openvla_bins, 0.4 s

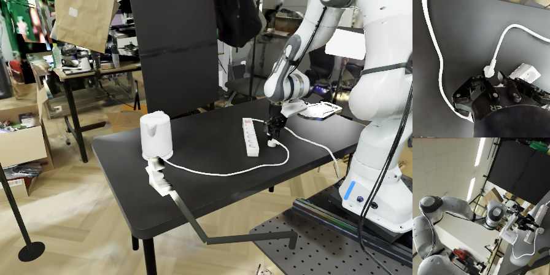R 311 -6 1319, -1 88 48, -79 29 -53, 44. Camera 680, 0 -88 -48

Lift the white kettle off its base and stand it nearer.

85 86 111 139 94 135 128
